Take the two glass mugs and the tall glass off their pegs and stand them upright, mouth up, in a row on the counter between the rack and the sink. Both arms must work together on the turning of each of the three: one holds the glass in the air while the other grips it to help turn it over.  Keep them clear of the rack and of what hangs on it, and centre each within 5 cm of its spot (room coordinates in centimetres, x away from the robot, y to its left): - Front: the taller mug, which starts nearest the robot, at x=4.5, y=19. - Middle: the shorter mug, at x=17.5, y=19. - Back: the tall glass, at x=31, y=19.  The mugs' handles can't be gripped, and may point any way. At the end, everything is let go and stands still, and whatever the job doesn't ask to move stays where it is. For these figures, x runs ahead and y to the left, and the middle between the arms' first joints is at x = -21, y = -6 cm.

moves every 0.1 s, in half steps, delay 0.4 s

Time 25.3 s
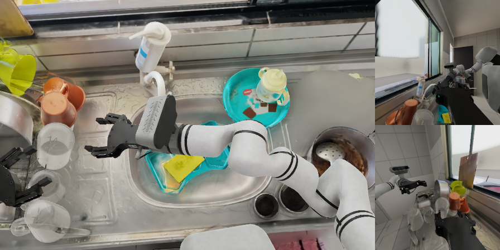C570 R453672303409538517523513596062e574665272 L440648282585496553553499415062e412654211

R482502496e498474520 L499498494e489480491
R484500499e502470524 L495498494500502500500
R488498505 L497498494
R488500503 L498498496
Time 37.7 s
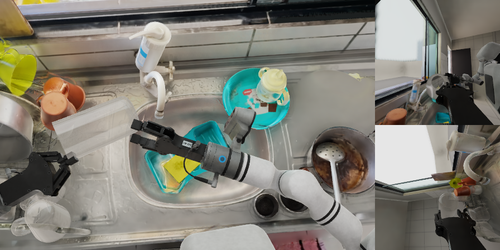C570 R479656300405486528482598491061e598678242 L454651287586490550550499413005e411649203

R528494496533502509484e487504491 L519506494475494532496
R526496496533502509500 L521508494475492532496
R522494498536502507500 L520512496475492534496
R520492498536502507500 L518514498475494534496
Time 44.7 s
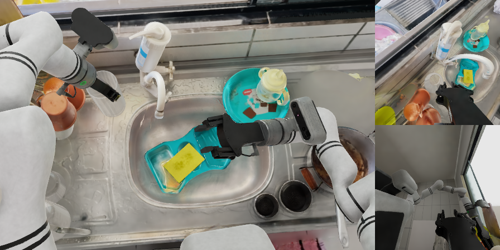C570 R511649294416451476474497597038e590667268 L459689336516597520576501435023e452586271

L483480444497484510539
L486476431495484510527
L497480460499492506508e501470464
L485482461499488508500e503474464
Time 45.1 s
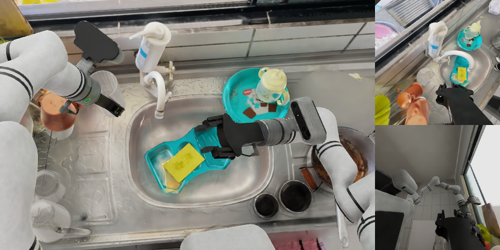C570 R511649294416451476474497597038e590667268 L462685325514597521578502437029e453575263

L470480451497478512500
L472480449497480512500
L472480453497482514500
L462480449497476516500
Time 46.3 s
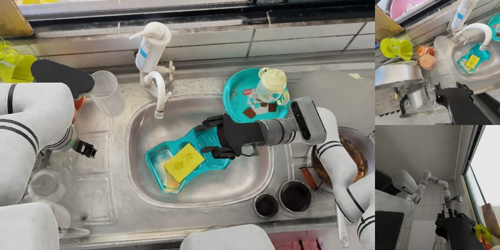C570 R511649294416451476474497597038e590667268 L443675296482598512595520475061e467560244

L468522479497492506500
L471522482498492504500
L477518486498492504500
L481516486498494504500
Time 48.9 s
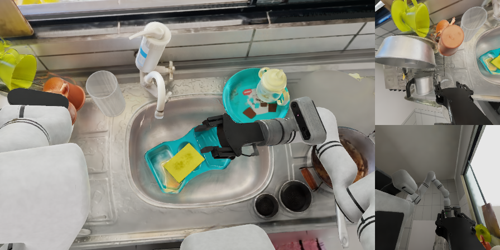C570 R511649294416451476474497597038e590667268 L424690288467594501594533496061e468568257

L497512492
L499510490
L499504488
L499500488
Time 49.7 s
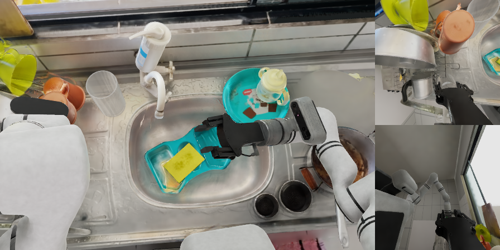C570 R511649294416451476474497597038e590667268 L421697287467594501594533496061e467572262

L501498492502500498483
L502500498500500498483
L502500500500500500485
L502500500500500500485
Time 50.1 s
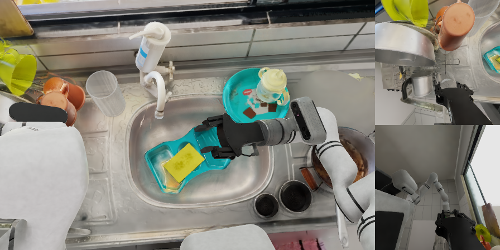C570 R511649294416451476474497597038e590667268 L421697284467594501594533496062e467572262

L502500500500500500485
hold
hold
hold
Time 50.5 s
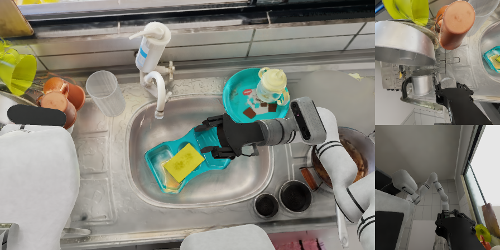C570 R511649294416451476474497597038e590667268 L421697283467595501594533497060e465571260

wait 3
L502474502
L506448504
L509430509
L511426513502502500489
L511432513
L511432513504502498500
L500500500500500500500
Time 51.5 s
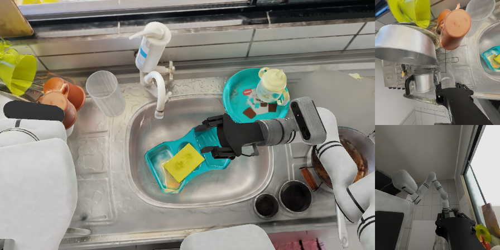C570 R511649294416451476474497597038e590667268 L422691283467595500594533497051e466567256

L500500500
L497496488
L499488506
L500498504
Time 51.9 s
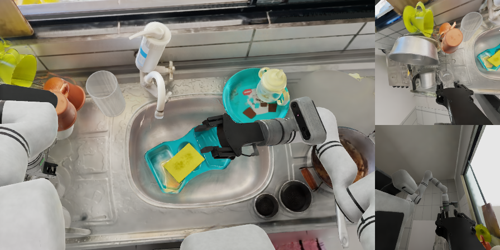C570 R511649294416451476474497597038e590667268 L424679284467595501594533497045e467562248

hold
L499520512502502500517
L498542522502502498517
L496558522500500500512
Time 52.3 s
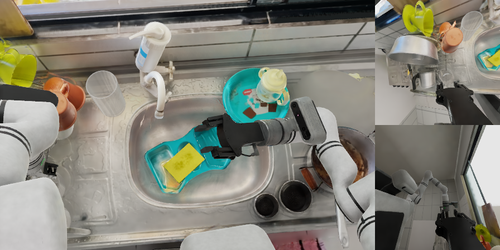C570 R511649294416451476474497597038e590667268 L424679283467594500594533497045e467562248

L492560521
L493540513
L492528505500500500500
L493528507e487514517
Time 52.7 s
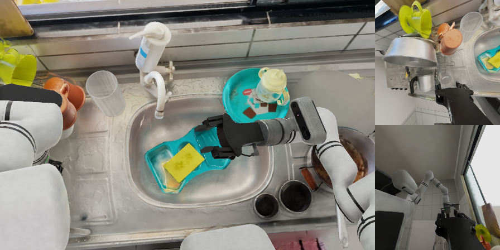C570 R511649294416451476474497597038e590667268 L424684287468595502595532496060e466564252

L492532503
L488532499
L492520497
L495512492
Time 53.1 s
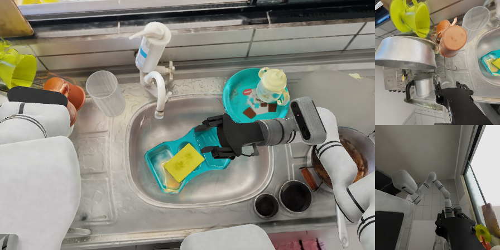C570 R511649294416451476474497597038e590667268 L423692289468595502594532496061e466569259

L495508486
L496506482
L498502482
L499500488
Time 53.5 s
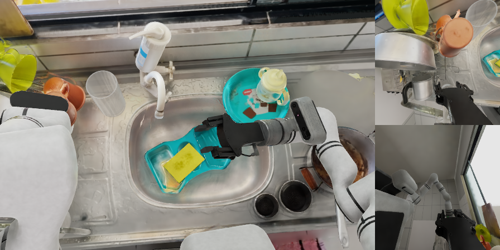C570 R511649294416451476474497597038e590667268 L421696290468595502595532496061e464572262

L499500488
L499500488
L499500488
L499500494502500500483
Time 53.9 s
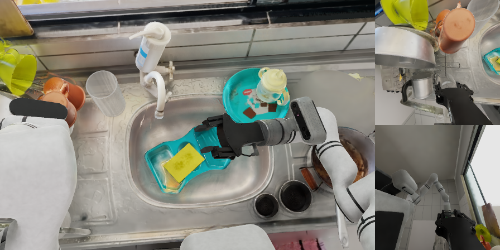C570 R511649294416451476474497597038e590667268 L421697286468595501594532496061e464572262

L498500498502500500483
L498500498500500500485
L498500498500500500485
L498500498500500500485
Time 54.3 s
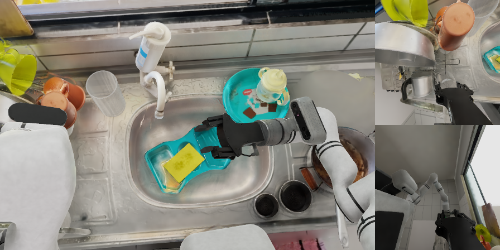C570 R511649294416451476474497597038e590667268 L421697284468595502595532496061e464571261

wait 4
L500496500
L500494502
L502490504
L504488504
L503492506
L501496506
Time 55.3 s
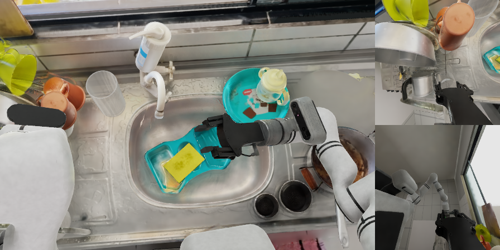C570 R511649294416451476474497597038e590667268 L421697284468595502595532496060e464571260

L501498506
L501498506
L501498506
L501498506
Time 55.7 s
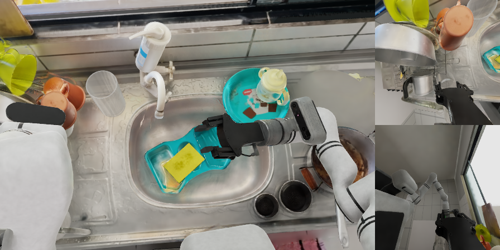C570 R511649294416451476474497597038e590667268 L421696284468595502595532496060e464570259

L502498504
hold
hold
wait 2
L499494506
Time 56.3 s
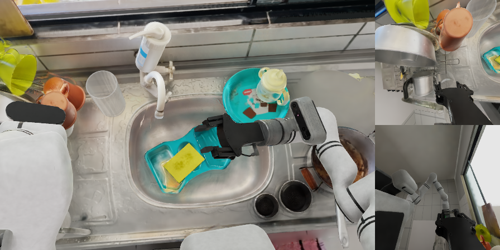C570 R511649294416451476474497597038e590667268 L421695284468595502595532496060e464570259

L501486510
L503476512
L503468508
L503458508
L505452506
L509442507
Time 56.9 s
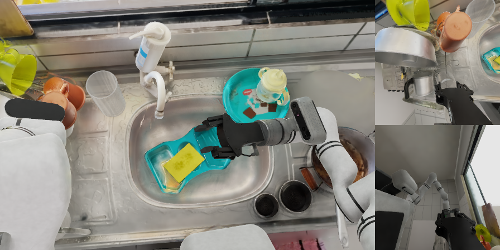C570 R511649294416451476474497597038e590667268 L421694285468595502595532496060e464569258

L509436507
L511428509
L511426509
L511436509e483482458
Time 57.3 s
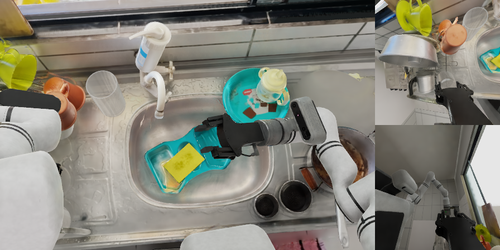C570 R511649294416451476474497597038e590667268 L422685286468595502595532496060e464565253

L517450509509504485490e447480441
L526456506516506471490
L530466507521506464490
L535476509521508464490
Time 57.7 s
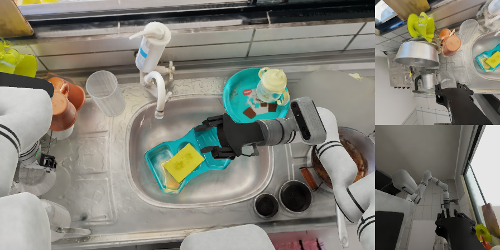C570 R511649294416451476474497597038e590667268 L424672287468595502594532496060e463560243

L534484507519506463490
L534486507521508464490
L532486507521508462490e396548427
L539486509521510462490
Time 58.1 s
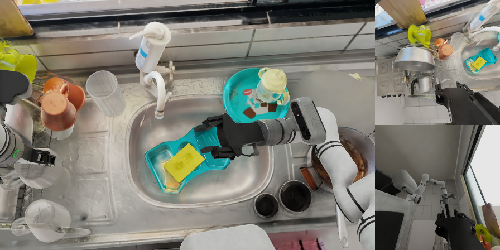C570 R511649294416451476474497597038e590667268 L428664288485598513599516494060e450558230

L541486514521510462490
L545482518523512464490
Re508494505 L537480519525508466490
Re508494505 L529482514521506466490
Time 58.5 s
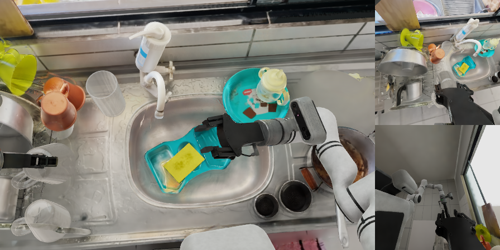C570 R511649294416451476474497597038e590667268 L433662287510596525599492491060e433563217

L527484510519504465490
L529488509519506463490
L528492504517506463490
L526494504517506463490
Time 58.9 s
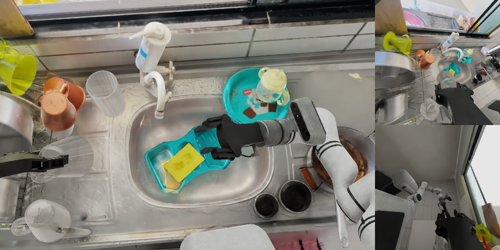C570 R511649294416451476474497597038e590666268 L440660289536586537593470480060e427568212

L528492502517506463490
L528492502517506461490
L526492502517506461490
L526494502517506461490
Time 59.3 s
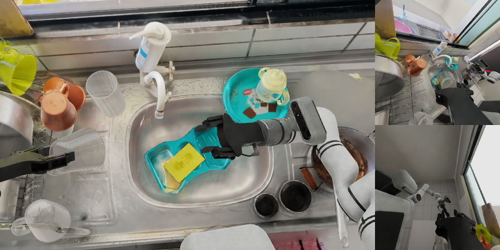C570 R511649294416451476474497597038e591666268 L445658290557569545582453469060e421573213

R475496506 L528492502517506461490
R449490510 L528492502517506461490
R431488506 L526490504517508463490
R430490502 L524490504517506467490
